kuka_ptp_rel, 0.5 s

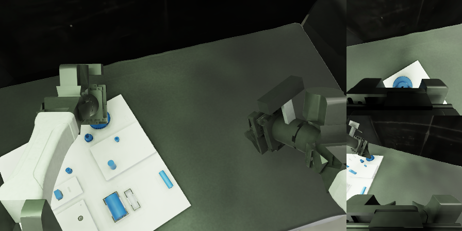R joints -13 73 49 -21 -25 -23, 331 -268 134, 72 27 -64, 35 -94 0, 48. L joints -16 134 110 -33 -1 0, 524 101 35, 52 -14 -84, -27 -96 -1, 30. Camera 140 -7 754, 41 -12 -90, -29 -96 0

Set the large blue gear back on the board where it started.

R: GRIP(47.5)
L: PTP_REL {A1 0.15, A2 -0.01, A3 -0.10, A4 0.04, A5 0.08, A6 0.14}
L: GRIP(0.0)
